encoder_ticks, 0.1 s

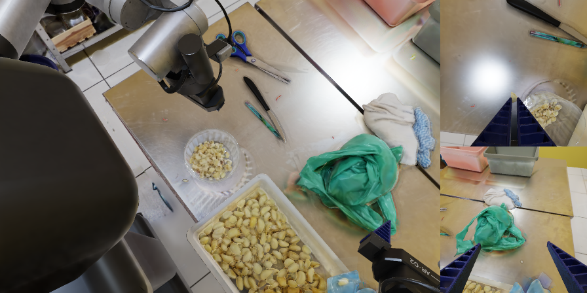R joints -19 -46 -29 -132 -60 92 -83, 439 -315 256, 79 23 -57, 28 -96 1, 103. L joints -67 63 -55 -125 72 89 -5, 343 146 100, 22 -3 -97, 30 -95 10, 9. Camera 166 -143 785, 20 26 -94, 82 -58 1
1837,1526,1720,542,1366,3090,1104,103,1283,2762,1422,627,2865,3056,1990,9

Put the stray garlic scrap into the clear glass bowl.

1837,1526,1720,542,1366,3090,1104,103,1263,2761,1442,604,2906,3048,2051,4
